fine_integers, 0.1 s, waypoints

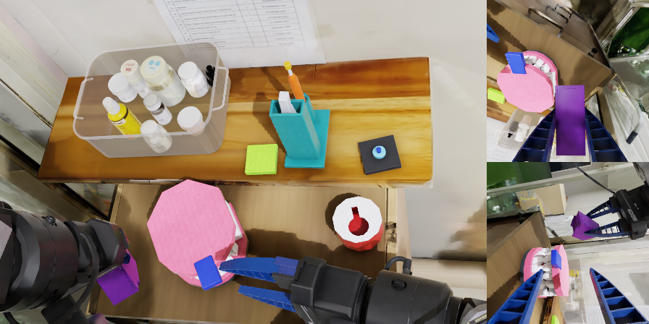R 315 24 65, 15 99 -8, 14 6 99, 64. L 306 178 114, 25 10 -96, -56 83 -6, 36. Camera 151 -195 717, 42 31 -85, 14 -95 -28
31455,2363,6453,3189,22773,21226,6374,30585,17752,11415,-8541,27428,302,3589

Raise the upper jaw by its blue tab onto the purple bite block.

31214,3257,6109,2816,22663,21201,6376,30609,17734,11455,-8535,27424,315,0
